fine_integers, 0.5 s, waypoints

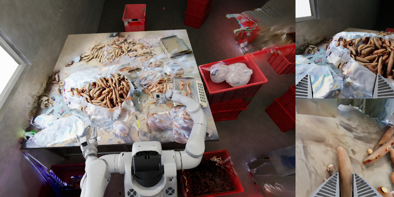R 696 -106 28, 35 35 -87, 94 -8 34, 24. L 273 440 325, 84 40 -37, 44 -90 0, 119. Camera -169 -12 1364, 56 0 -83, -4 -100 -3
69584,-10620,2845,-21652,-21266,-7977,2354,27333,43951,32477,-23502,-5423,-15958,11910

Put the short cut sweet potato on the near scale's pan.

69240,-15293,16780,-28280,-14663,-8013,0,27338,43946,32481,-23511,-5403,-15965,11909
